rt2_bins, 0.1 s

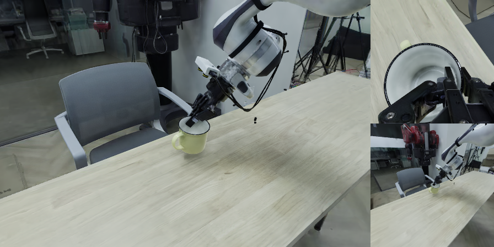R 792 -11 106, 29 61 -74, 88 -47 -4, 12. Camera 287 392 473, 69 -52 -50, -61 -79 -1

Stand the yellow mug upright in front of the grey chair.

0 128 128 126 128 131 127 255
